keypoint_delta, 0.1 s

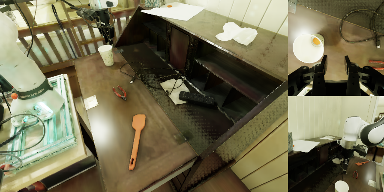R -224 350 778, 1 100 -1, 70 -1 -72, 39. Camera 534, -5 72 69, 100 7 0

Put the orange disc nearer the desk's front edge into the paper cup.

R519491462502499501495500506
